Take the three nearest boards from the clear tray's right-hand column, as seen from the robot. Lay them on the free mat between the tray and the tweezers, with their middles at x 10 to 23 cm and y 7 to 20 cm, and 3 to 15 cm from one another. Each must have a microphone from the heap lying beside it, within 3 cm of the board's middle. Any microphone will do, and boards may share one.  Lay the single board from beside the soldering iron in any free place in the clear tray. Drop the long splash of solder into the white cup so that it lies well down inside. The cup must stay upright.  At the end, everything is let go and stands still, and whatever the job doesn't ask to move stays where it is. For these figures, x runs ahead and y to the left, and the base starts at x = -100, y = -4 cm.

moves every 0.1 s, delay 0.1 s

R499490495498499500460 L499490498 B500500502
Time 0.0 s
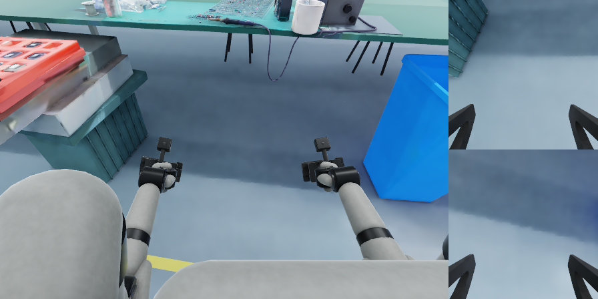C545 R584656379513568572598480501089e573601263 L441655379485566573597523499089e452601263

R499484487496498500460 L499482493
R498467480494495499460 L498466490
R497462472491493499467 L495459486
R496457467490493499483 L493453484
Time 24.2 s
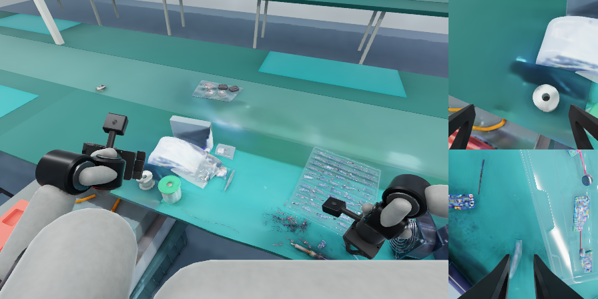C546 R584651303501600500575499566022e620544260 L433612348486566573597523498089e429595237

R499507498
R500500500
hold
R500500499
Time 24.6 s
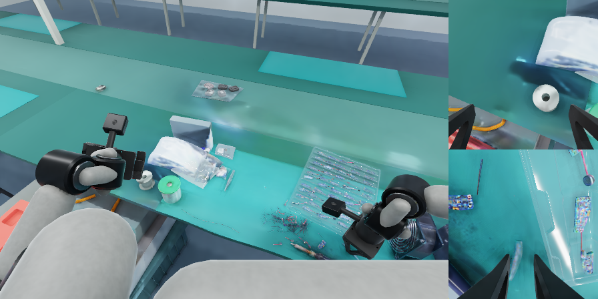C546 R585651303501600500575500566023e620545261 L433612348486566573597523498089e429595237

R500500498
R500502497500500500483
R499504497500500500483
R499503498499500500492
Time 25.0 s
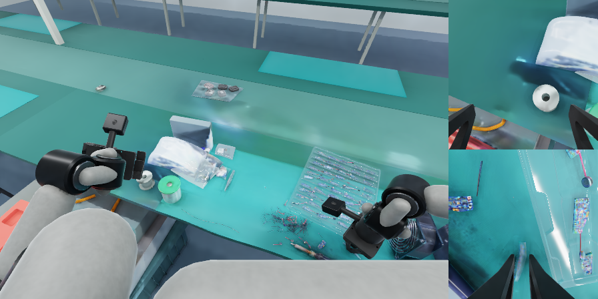C546 R584651303500600500575500566005e620545261 L433612348486566573597523498089e429595237

R500503497
R499502497
R500502497
R500502497499500500507
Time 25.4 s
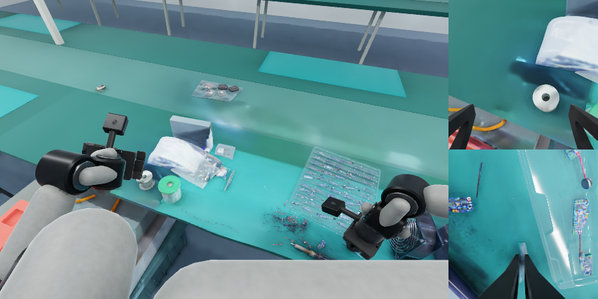C546 R584651303500600500575500566005e620544260 L433612348486566573597523498089e429595237

R500502497
R500502498
R499502498
R499495498
R499487498
R500473497
R502463498
R508454495
R512450489
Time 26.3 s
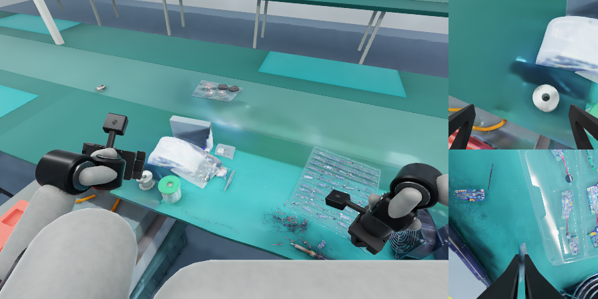C546 R585641303500600501575499566005e620537258 L433612348486566573597523498089e429595237

R521453479
R529460473500500500500
R534476470
R532487471
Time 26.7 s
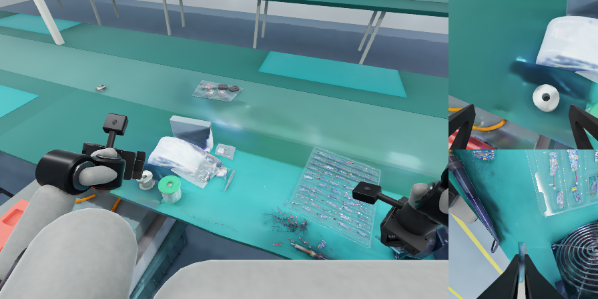C546 R593625296500600500575500567005e619518247 L433612348486566573597523498089e429595237

R527495473
R524497472
R527498472e487484472
R527499471e488488472
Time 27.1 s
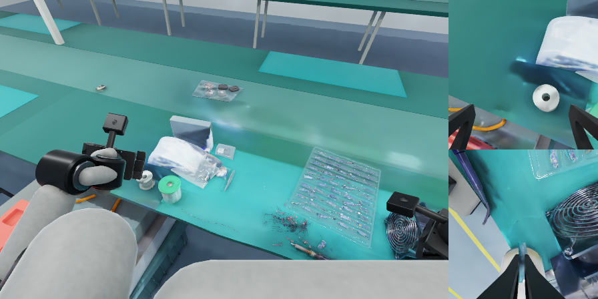C546 R603623286500600500575500567006e614507237 L433612348486566573597523498089e429595237

R529496479
R527494486
R523499474
R518500480
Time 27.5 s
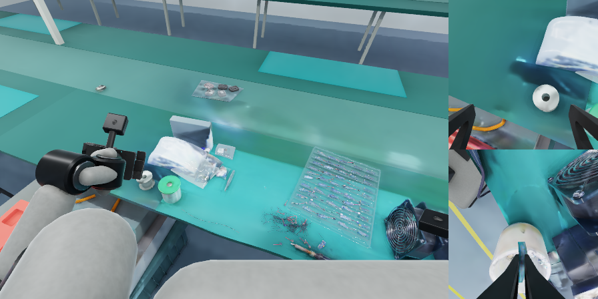C546 R615623276500600501574499567006e610502228 L433612348486566573597523498089e429595237

R512503485
R508507486
R508508485
R507506488
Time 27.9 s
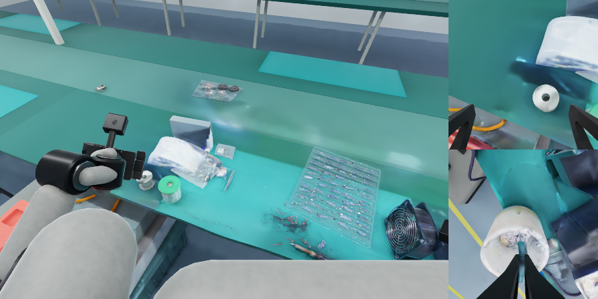C546 R619624273500600501575499567006e609501227 L433612348486566573597523498089e429595237

R505505490
R503504491e500503495
R500505494e501504497
R499506500
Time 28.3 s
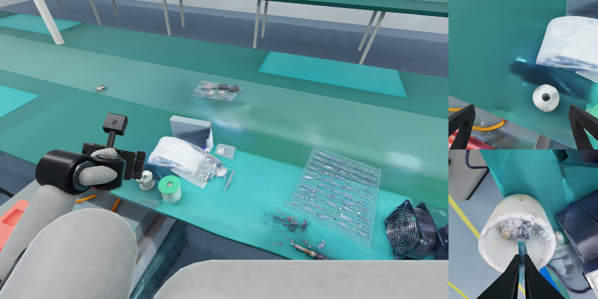C546 R622626268500600500575500566006e609501227 L433612348486566573597523498089e429595237

R498505504
R499505501
R499505500
R498504499
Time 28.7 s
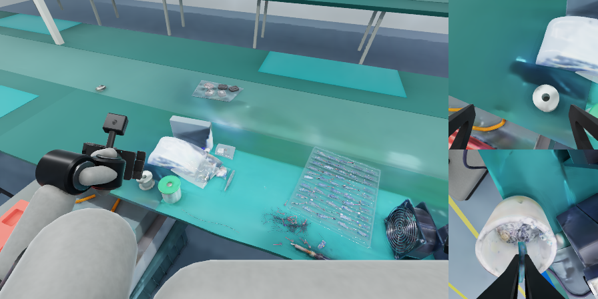C546 R622628270500600500574499567006e610503228 L433612348486566573597523498089e429595237

R499502498
R498501498
R498501498
R498501498
R498501498
hold
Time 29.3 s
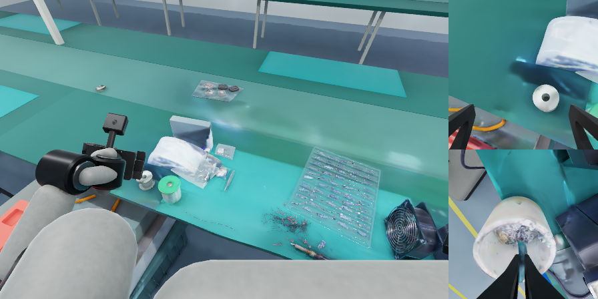C546 R622628270501600500575499567006e610503228 L433612348486566573597523498089e429595237

hold
R499500499500500501516
R499500499500500501516
R500500499499501501511
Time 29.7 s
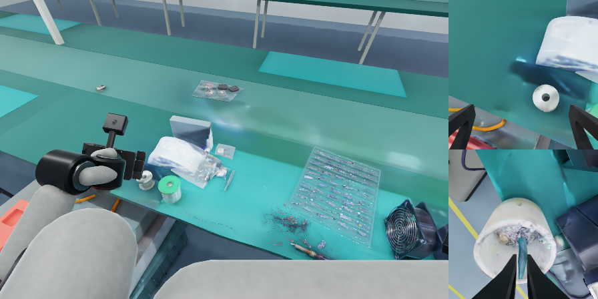C546 R622628270500600501574500567014e610503228 L433612348486566573597523498089e429595237

hold
hold
hold
hold
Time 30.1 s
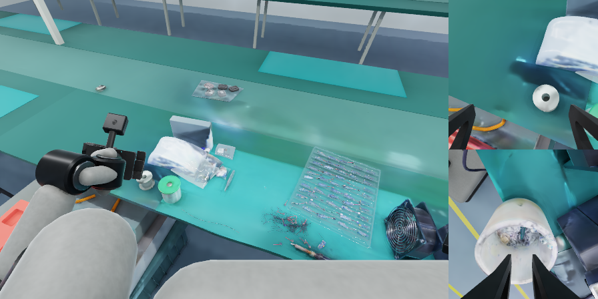C546 R621628270499600500575500566020e610503228 L433612348486566573597523498089e429595237

R500495500
R500490500
R497480508500498499487
R492472518500495498487
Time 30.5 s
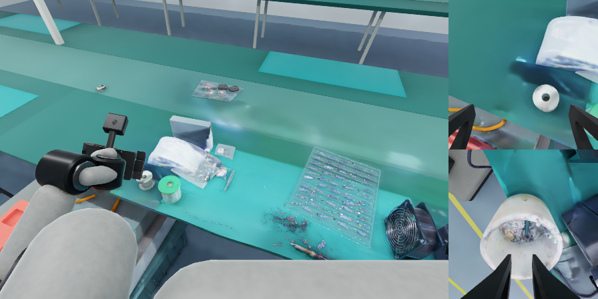C546 R621627268498600498576503565017e609502227 L433612348486566573597523498089e429595237

R486478531501494497493
R484489533500495497500
R481495534499495498500
R476497537500494499500
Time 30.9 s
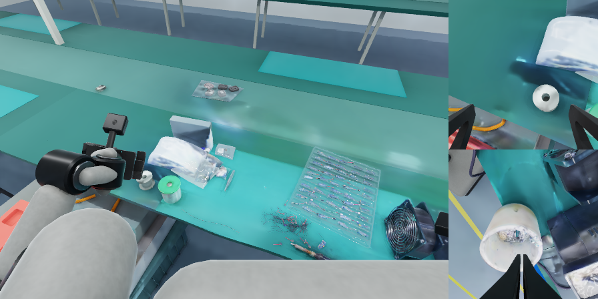C546 R618620277504600496572500570003e610502227 L433612348486566573597523498089e429595237

R476499536499494499500
R477500535499494499500
R476499536500494500500
R475500534499494500500
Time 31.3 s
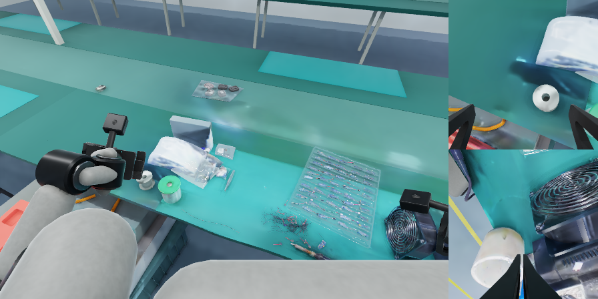C546 R611619291507600495567499574003e615508236 L433612348486566573597523498089e429595237

R477500533499494499500
R478507532499494499500
R482514531498495499500
R483517528498495499500
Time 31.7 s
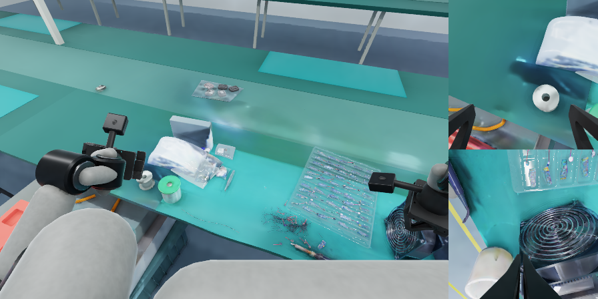C546 R602621305509599493561500579003e618518249 L433612348486566573597523498089e429595237

R485525520499495499500e498524531
R489532514499495498500e496524528
R493531511499495497500
R492515514501496499500
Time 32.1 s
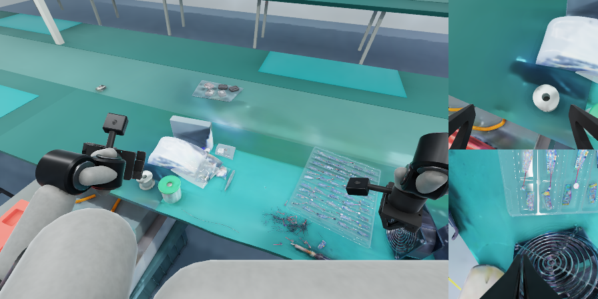C546 R599632309511599490557502582003e618527259 L433612348486566573597523498089e429595237

R496515507500497499500
R501517504500497498500
R501518503
R497515503
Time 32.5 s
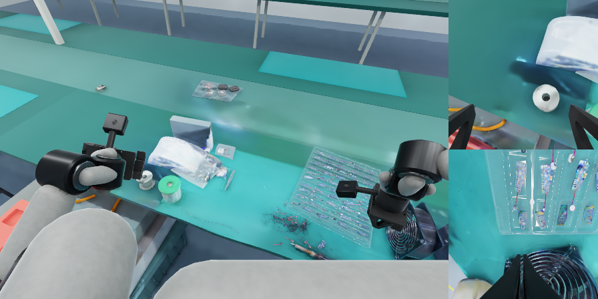C546 R598638311513599490554502584003e618532263 L433612348486566573597523498089e429595237

R499511503501498499500
R499509503
R498507504
R500508503
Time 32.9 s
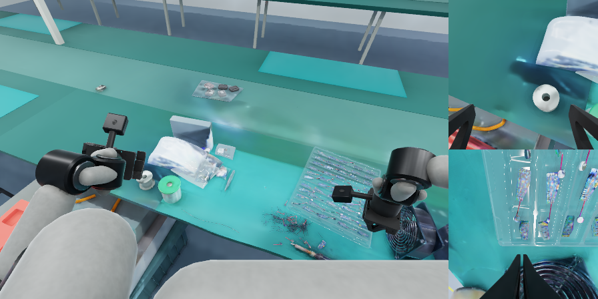C546 R597642311514598489553502585003e617535265 L433612348486566573597523498089e429595237

R500506503
R500505503
R499505504
R499503505
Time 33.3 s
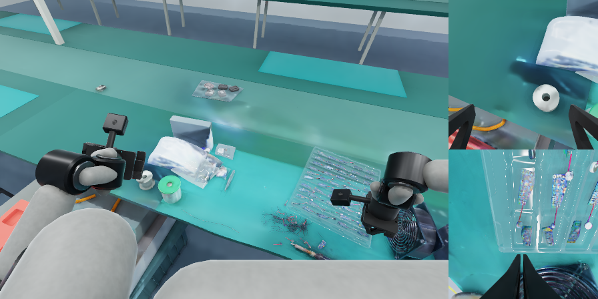C546 R598645311514598489553502585003e617537265 L433612348486566573597523498089e429595237

R499501505
R500499506
R500499506
R500499505
R500499505
